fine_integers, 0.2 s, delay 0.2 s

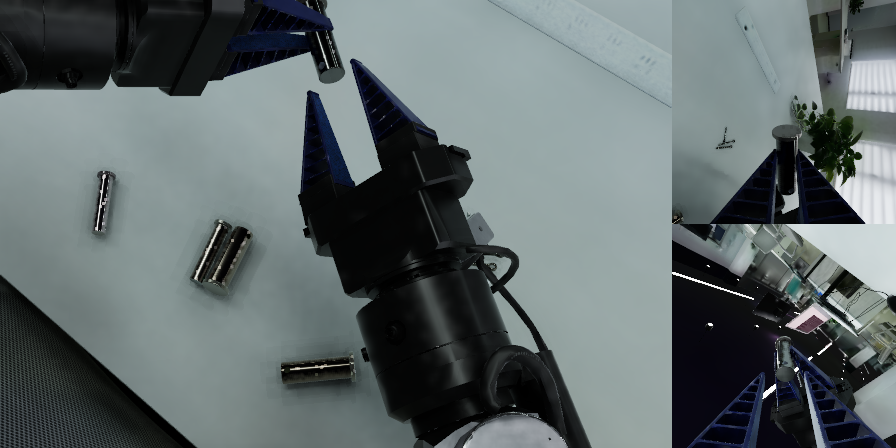R 434 -2 245, 59 81 4, -59 46 -66, 41. L 459 42 250, 79 -44 -43, 33 -29 90, 20. Camera 177 -207 717, 33 27 -91, 63 -78 0
43384,-211,24508,-11354,10359,1758,4071,45918,4227,24957,18487,9765,7216,1970

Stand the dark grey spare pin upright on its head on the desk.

44364,1234,24588,-11332,10370,1789,3671,45942,4258,24980,18487,9755,7234,704
